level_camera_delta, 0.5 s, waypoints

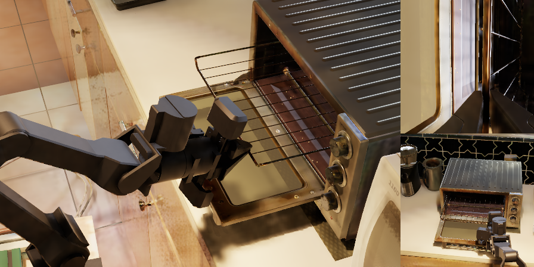R 73 751 805, 77 33 55, 32 -94 12, 2. Camera 902, 0 67 75, 100 0 0

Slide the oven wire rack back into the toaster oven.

R578501529499499500498
